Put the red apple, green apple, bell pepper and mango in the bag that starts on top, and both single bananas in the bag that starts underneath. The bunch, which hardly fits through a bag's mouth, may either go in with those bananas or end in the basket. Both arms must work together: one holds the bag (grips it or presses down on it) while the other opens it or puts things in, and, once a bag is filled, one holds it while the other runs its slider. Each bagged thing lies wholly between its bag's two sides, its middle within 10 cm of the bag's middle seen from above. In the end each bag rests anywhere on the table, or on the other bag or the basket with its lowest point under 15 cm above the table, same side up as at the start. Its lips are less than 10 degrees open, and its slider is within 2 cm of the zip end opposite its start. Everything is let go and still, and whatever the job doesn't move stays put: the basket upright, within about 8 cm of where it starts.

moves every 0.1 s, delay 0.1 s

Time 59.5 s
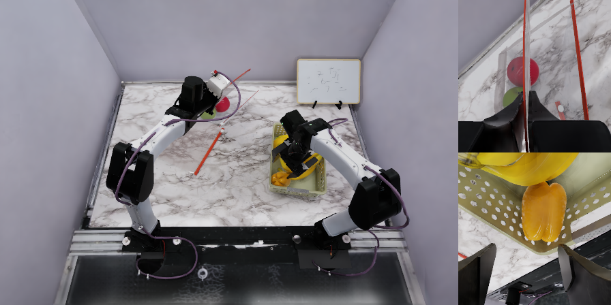C561 R553711349502599511559508420075 L493688413554537576572526436002

R507505486492504497500
R507505486492504497500
R507505488493503497500
R505504491495502498500
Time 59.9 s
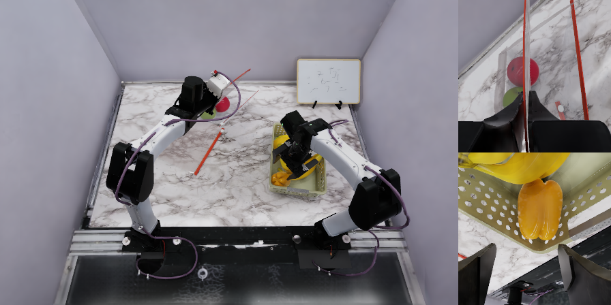C561 R554712347503600507557504418075 L493688413554537576572526436002

R503503495497501499500
R501502498
hold
hold
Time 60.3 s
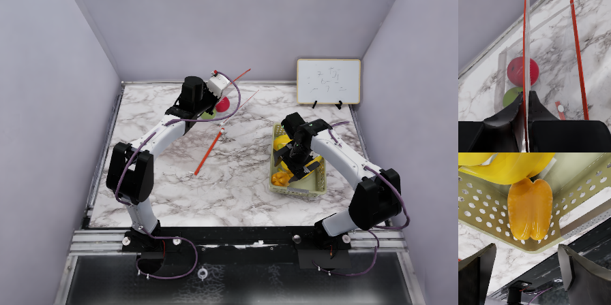C561 R555712345504600505556502417075 L493688413554537576572526436002

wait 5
R499510503501509501500
R499519504503518501500
R499529505504518502500
R498531508506515502500
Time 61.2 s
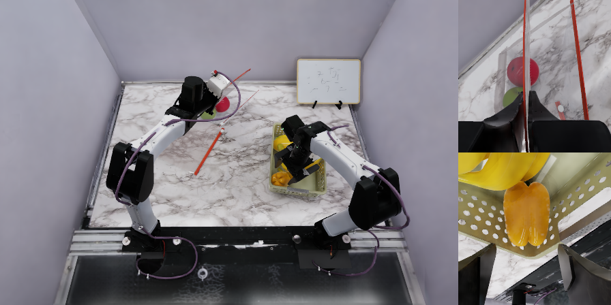C561 R556718343505600501548498412075 L493688413554537576572526436002

R498531508505509502500
R500543501501506499500
R499542503500504499500
R499539503500503498500
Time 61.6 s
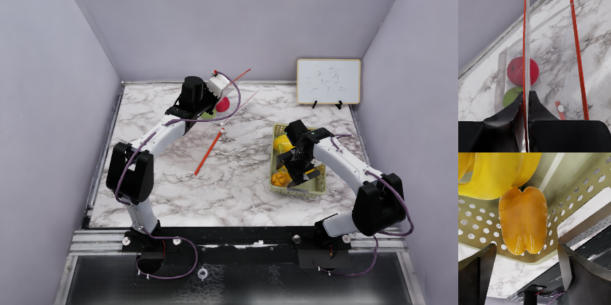C561 R557718343502600504542503409075 L493688413554537576572526436002

R500538506501503497500
R500537510503503496500
R501535516505502495500
R500500500500500500500
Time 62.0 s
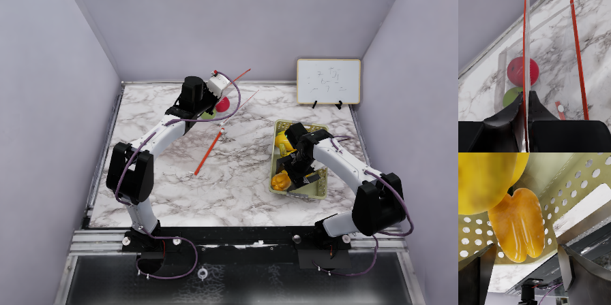C561 R556719340499600499542500409074 L493688413554537576572526436002

R500500500500500500500
R499493504
R499497503
hold
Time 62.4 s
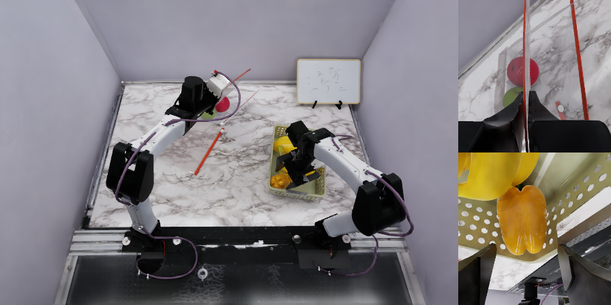C561 R556718341498600500541501409074 L493688413554537576572526436002

hold
hold
hold
hold
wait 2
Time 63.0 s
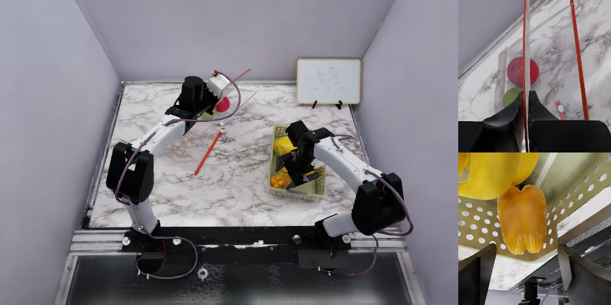C561 R556718341498600499541500409074 L493688413554537576572526436002

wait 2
R501495501
R502491502
R504491504502493497500
R506492507504487495500
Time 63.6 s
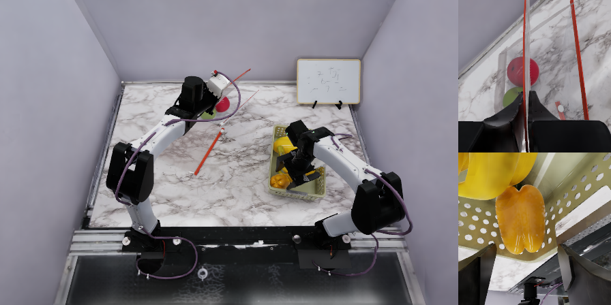C561 R556716341500600499543499410074 L493688413554537576572526436002

R505494507504484495500
R503495507504484496500
R499503508505488498500
R497510510506492500500
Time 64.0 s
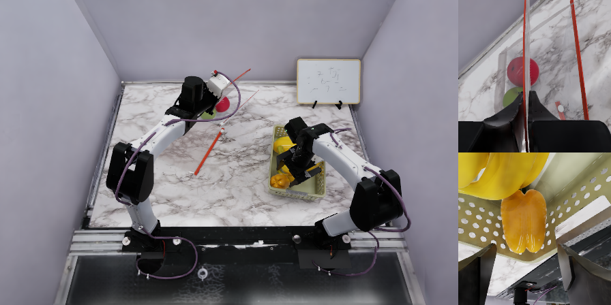C561 R557716343503600501552499415074 L493688413554537576572526436002

R497517509505495500500
R497523507505496501500
R496525504504497501500
R494522504504498501500
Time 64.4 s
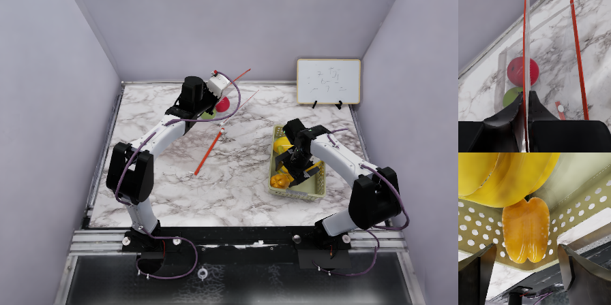C561 R557721343504600501554499416074 L493688413554537576572526436002

R492517505505499501500
R493514504504499501500
R494512502503499501500
R496511501
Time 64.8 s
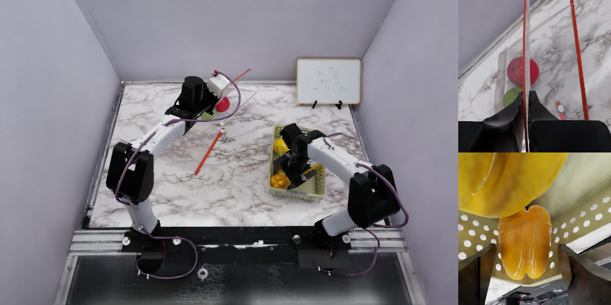C561 R556725343504600502555500417074 L493688413554537576572526436002

R496511500502499500500
R496511498
R497510498
R498508497
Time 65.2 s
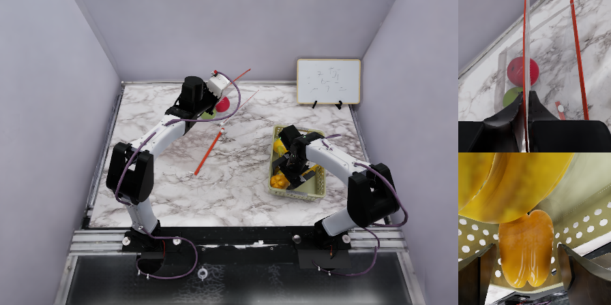C561 R556727343504600503556500417074 L493688413554537576572526436002

R498506498
R498505498
R498504498
R498504498
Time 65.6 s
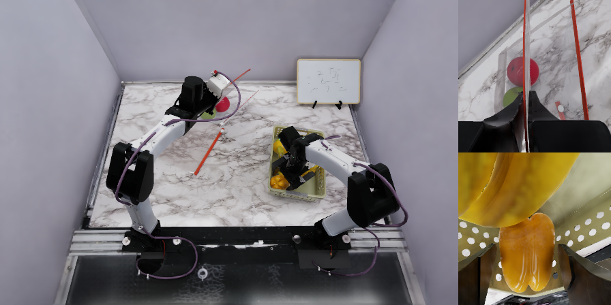C561 R556728343504600503556500417074 L493688413554537576572526436002

R498503498
R499501499
hold
hold
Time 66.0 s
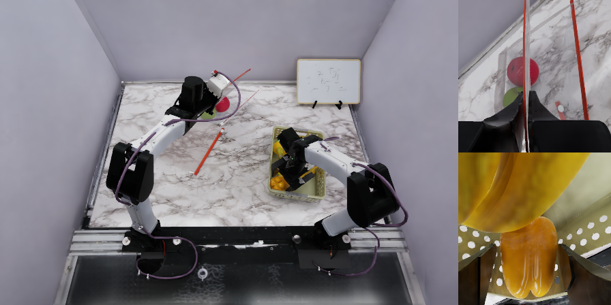C561 R555729342504600504556500417074 L493688413554537576572526436002

hold
R499499500499500501471
R499499500499500501471
R499499500500500501479
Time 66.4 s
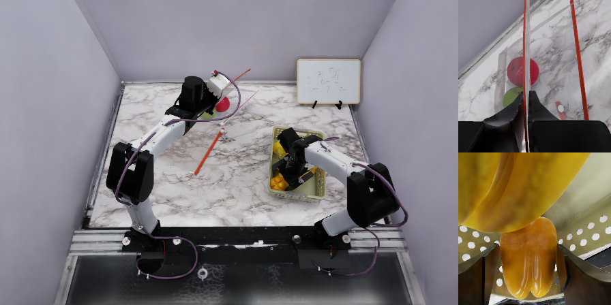C561 R555729342505600504556500417061 L493688413554537576572526436002

R499499500500500501485
R499499500500500501485
R499499500500500501485
R506475492495500499490
R512452484491499497490
R512430491494500498490
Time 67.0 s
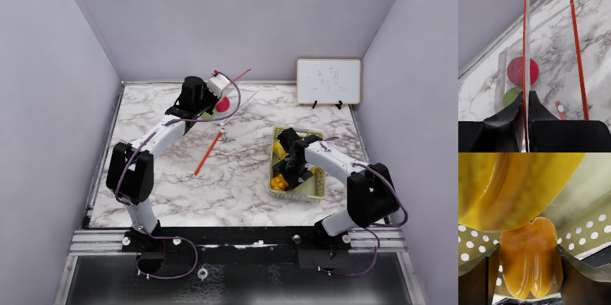C561 R556726341505600500556497417061 L493688413554537576572526436002

R511420499498500499490
R506425511503500501490
R501434519505499501490
R489449532509498502490
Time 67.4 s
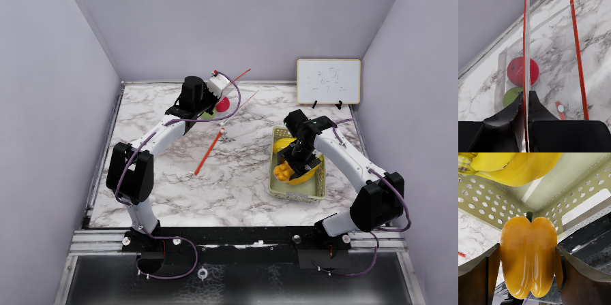C561 R555702346502600507556505417061 L493688413554537576572526436002

R479460544512497502490
R467472559517496503490
R458477570522495504490
R453477577527495505490
